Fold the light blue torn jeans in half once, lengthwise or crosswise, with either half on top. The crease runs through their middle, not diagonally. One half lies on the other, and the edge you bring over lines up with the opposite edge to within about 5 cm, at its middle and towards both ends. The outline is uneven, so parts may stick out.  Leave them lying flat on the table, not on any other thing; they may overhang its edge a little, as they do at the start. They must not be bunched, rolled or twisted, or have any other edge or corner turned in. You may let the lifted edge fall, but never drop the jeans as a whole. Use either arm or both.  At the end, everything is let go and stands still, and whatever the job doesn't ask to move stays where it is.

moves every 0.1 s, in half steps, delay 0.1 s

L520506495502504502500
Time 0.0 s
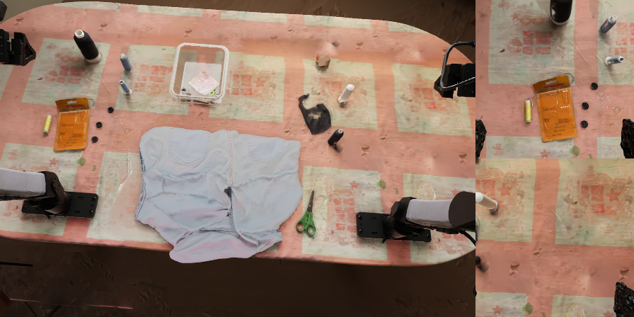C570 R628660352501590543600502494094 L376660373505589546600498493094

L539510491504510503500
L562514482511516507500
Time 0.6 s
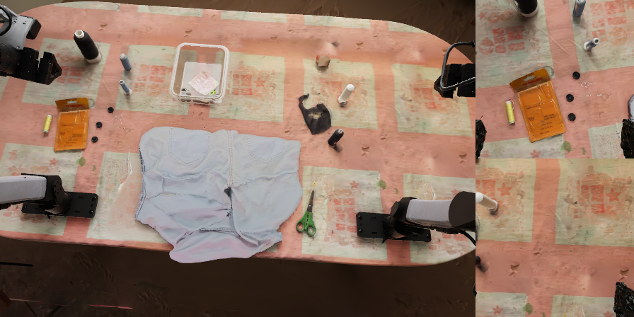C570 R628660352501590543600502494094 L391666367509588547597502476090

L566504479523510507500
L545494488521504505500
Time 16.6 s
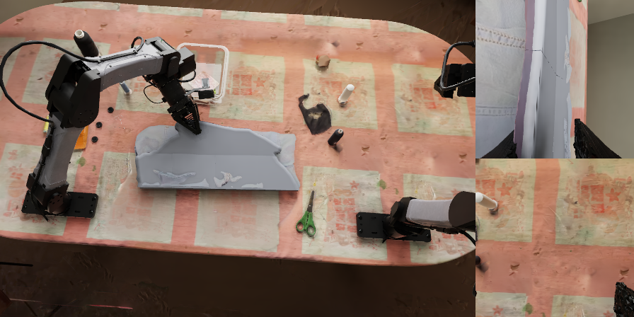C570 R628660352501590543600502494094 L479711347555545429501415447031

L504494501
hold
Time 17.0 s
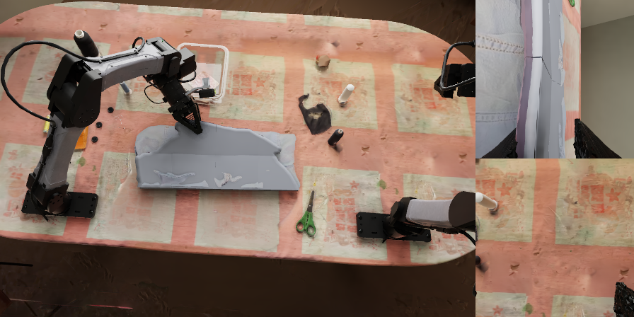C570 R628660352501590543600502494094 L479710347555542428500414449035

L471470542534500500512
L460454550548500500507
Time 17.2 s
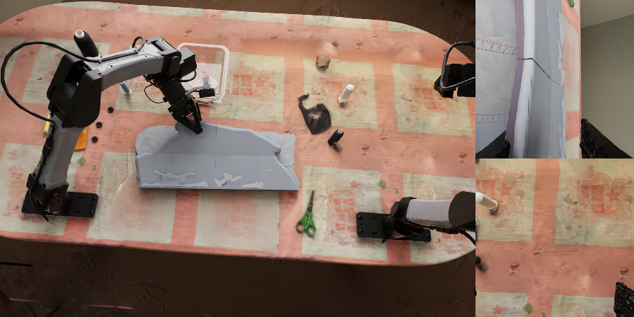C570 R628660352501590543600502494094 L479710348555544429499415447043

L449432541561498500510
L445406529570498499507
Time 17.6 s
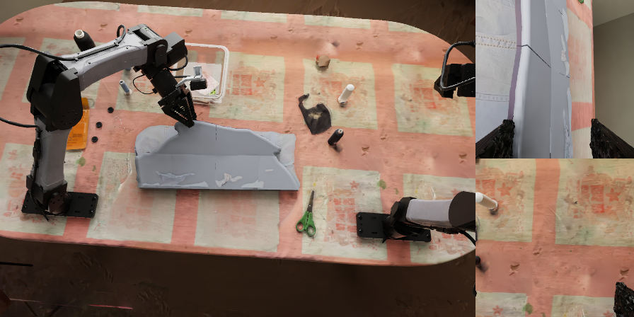C570 R628660352501590543600502494094 L473697350556558441497431428056

L464440499553496503500
L479478509535494505500
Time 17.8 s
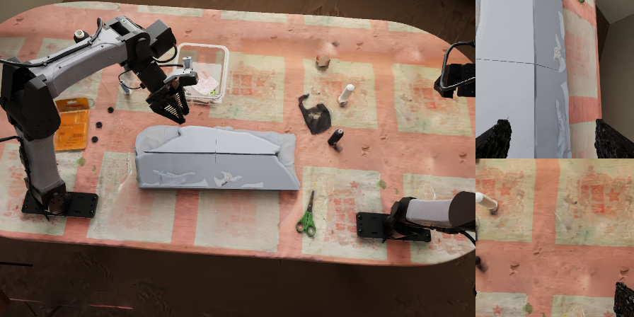C570 R628660352501590543600502494094 L469688347557565449495441419059

L492510519521492507500
L493520523517492508500
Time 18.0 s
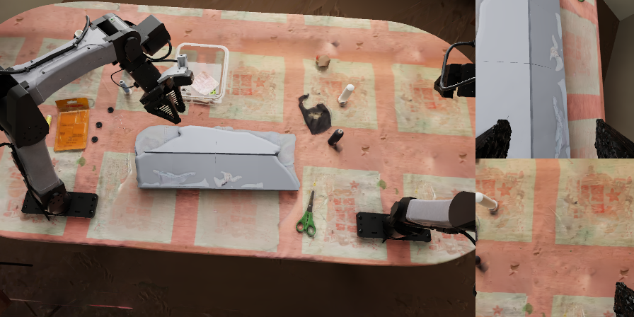C570 R628660352501590543600502494094 L469688347556567451495444418059

L495514521515492506500
L497510521515494504500
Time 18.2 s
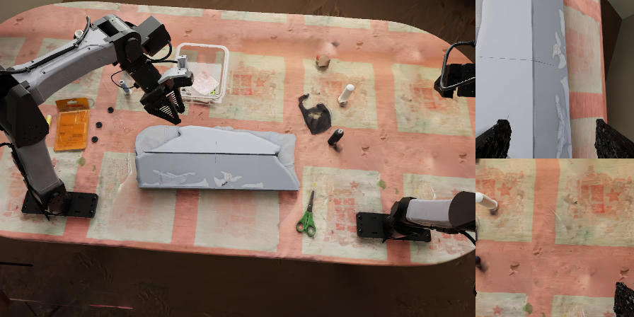C570 R628660352501590543600502494094 L469689348556568452496444417060

L498506518514494502500
L500498514512496498500
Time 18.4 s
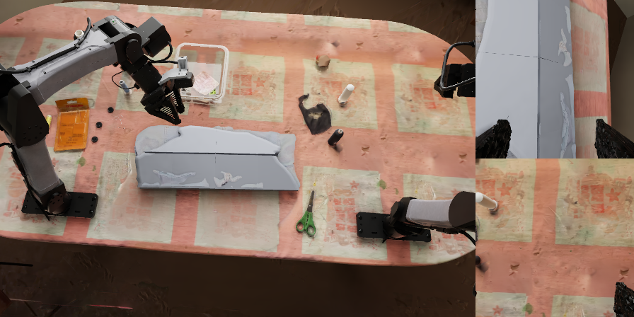C570 R628660352501590543600502494094 L468691349554570454499446416060

L499492508508498499500
L501488504506498497500
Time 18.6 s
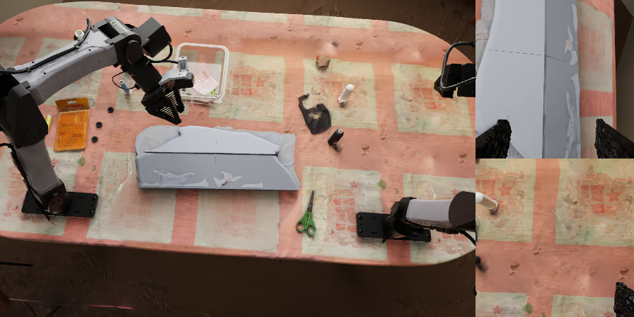C570 R628660352501590543600502494094 L468691349555571456500448415060

L500490502
L500494500
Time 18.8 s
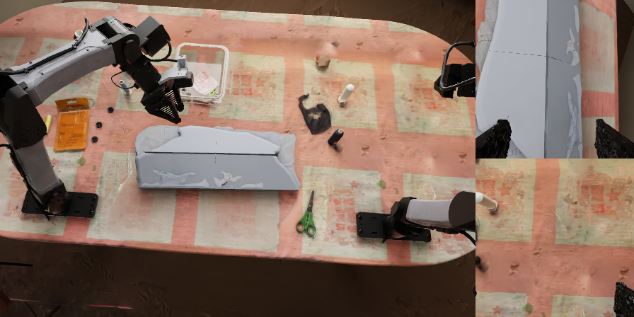C570 R628660352501590543600502494094 L468690350555572457500449414060

hold
hold
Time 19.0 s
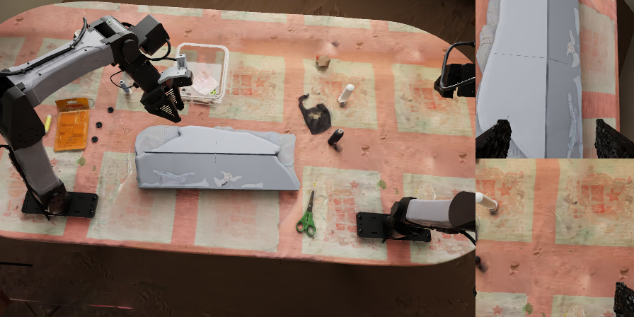C570 R628660352501590543600502494094 L468690350556572458500449414060

hold
hold
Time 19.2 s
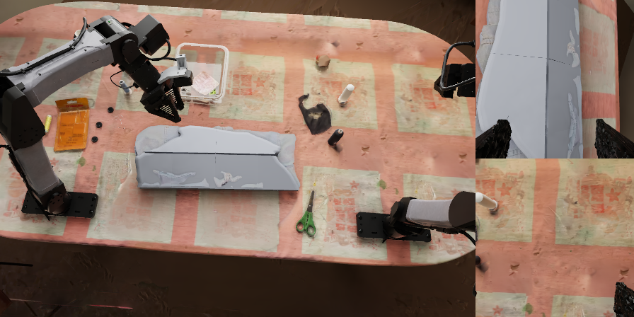C570 R628660352501590543600502494094 L468690350556572458500449414060

hold
hold
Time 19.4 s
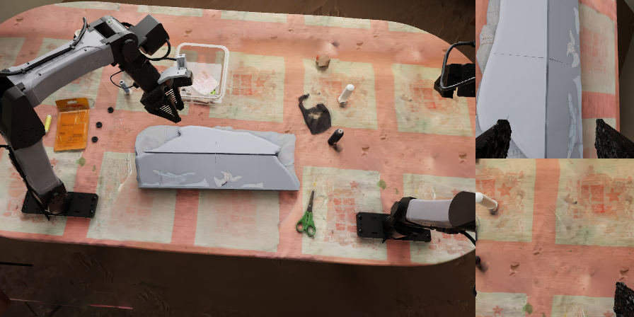C570 R628660352501590543600502494094 L468690350556572458500449414060

hold
hold
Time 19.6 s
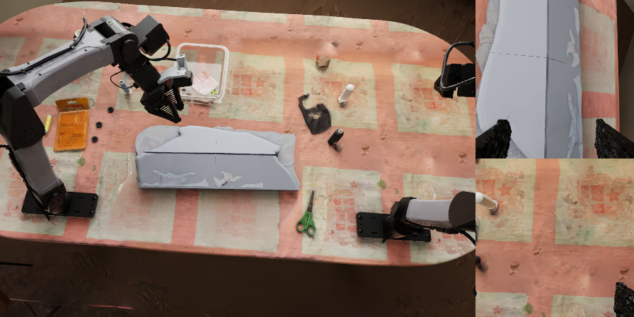C570 R628660352501590543600502494094 L468690350555572458500449414060

hold
hold
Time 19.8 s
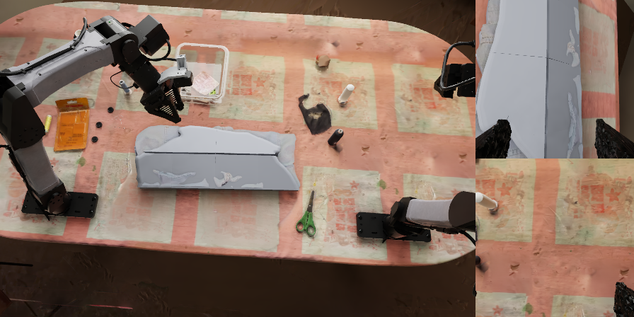C570 R628660352501590543600502494094 L468690350555572458500449414060

hold
hold
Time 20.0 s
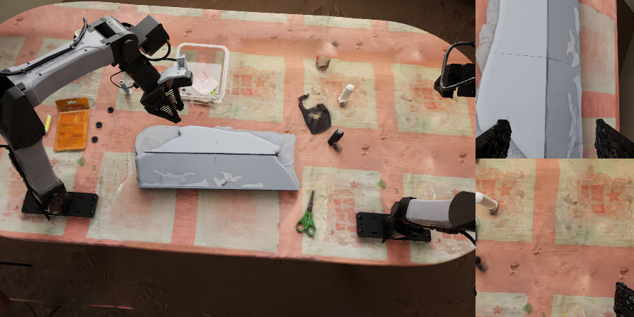C570 R628660352501590543600502494094 L468690350555572458500449414060

hold
hold
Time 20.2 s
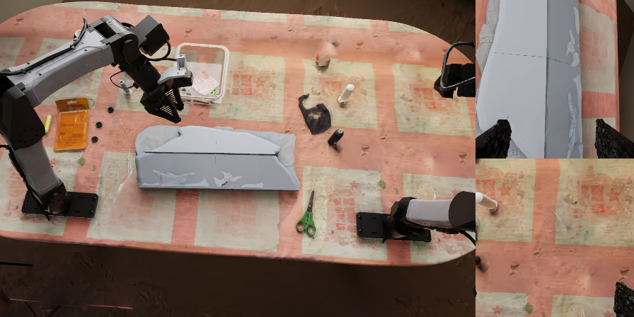C570 R628660352501590543600502494094 L468690350555572458500449414060

done
